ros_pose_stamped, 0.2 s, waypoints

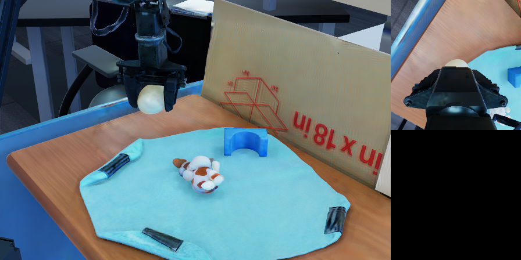R 332 262 60, 3 1 -100, 66 -75 1, 41. Camera -37 -358 398, 51 72 -48, 81 -58 0
pose: {position: {x: 0.3318, y: 0.2619, z: 0.0597}, orientation: {x: 0.936, y: 0.350, z: 0.015, w: 0.001}}
gripper: {position: 0.0410}

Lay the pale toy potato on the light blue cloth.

pose: {position: {x: 0.3129, y: 0.2303, z: 0.0719}, orientation: {x: 0.938, y: 0.345, z: 0.028, w: -0.003}}
gripper: {position: 0.0000}
